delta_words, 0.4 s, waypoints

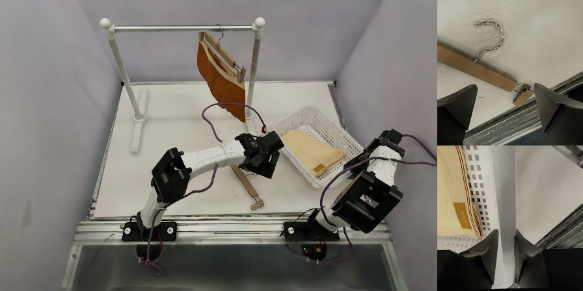R 497 871 368, 13 97 20, 51 10 -85, 20. L 147 861 376, 28 92 27, 89 -15 -42, 72. Camera 971, -1 87 50, 100 1 0

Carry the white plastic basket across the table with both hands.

R right 16 down 6 near 16 tipnear 2 ccw 35 tipright 1 close 20 L right 10 up 32 away 17 tipaway 3 ccw 13 tipright 7 open 1
